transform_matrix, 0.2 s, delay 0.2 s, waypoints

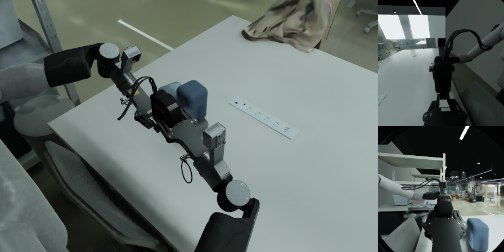R 425 -8 325, 8 94 34, 100 -9 0, 42. L 428 33 246, -7 -94 -34, -100 8 0, 23. Camera 81 -425 853, 48 48 -73, 70 -71 0
right matrix: -0.030 0.996 0.084 0.425 -0.338 -0.089 0.937 -0.008 0.941 0.000 0.340 0.325; gripper: 0.042
left matrix: -0.028 -0.997 -0.074 0.428 -0.339 0.079 -0.937 0.033 0.940 -0.001 -0.340 0.246; gripper: 0.023

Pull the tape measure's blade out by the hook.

right matrix: -0.027 0.996 0.079 0.424 -0.341 -0.084 0.936 -0.007 0.940 -0.001 0.342 0.352; gripper: 0.000
left matrix: -0.026 -0.996 -0.081 0.428 -0.340 0.085 -0.936 0.031 0.940 0.003 -0.341 0.183; gripper: 0.000
